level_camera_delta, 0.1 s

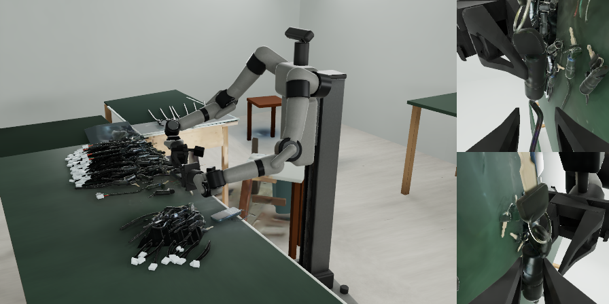R -182 714 1759, 27 42 -87, 14 -91 -40, 18. L -190 712 1706, -64 16 75, 7 98 -16, 32. Camera 829, 0 34 94, 100 0 0

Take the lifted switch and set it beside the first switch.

R500500500500500500487 L490499509498499501501
